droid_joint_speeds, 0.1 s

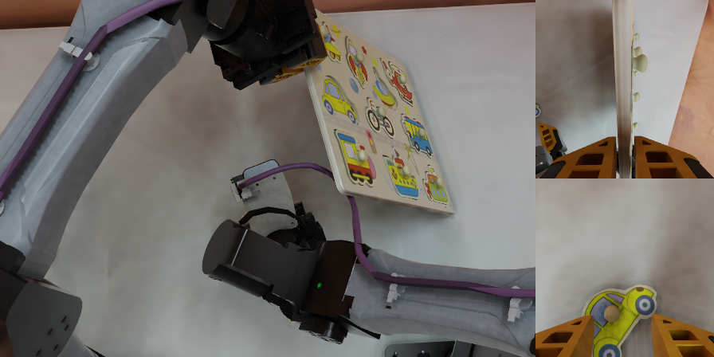R joints 67 82 33 -13 30 40, 191 5 40, 62 18 -77, 31 -95 3, 33. L joints -32 100 103 -68 24 -47, 305 -40 241, 11 -54 -84, 15 -82 55, 7. Camera -5 15 810, 31 -2 -95, -6 -100 0

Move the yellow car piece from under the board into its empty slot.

[-0.01, 0.01, 0.03, -0.04, 0.00, 0.00, 0.64, 0.00, 0.00, 0.00, 0.00, 0.00, 0.00, 0.98]
